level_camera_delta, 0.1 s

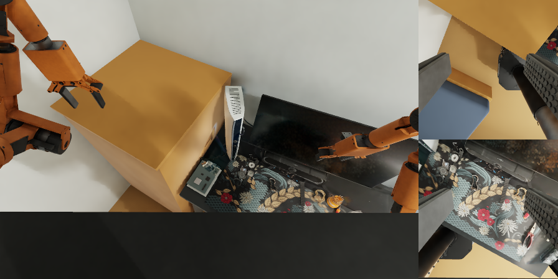R 400 610 315, -1 97 25, 100 1 -1, 71. L -360 439 405, 1 100 -1, 100 -1 -1, 73. Base. Camera 1039, -1 84 54, 100 1 0

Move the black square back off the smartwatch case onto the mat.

R500500500 L500500500500500500500 B508500512
